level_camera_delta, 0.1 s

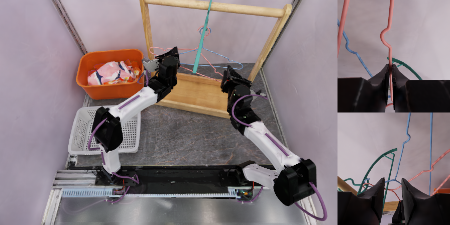R 240 611 557, 23 2 97, -24 97 4, 28. L 5 585 668, -8 5 100, -9 -100 4, 4. Camera 956, -3 86 50, 100 3 0

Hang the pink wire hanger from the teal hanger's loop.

R500500500500500500499 L517511514508505492496
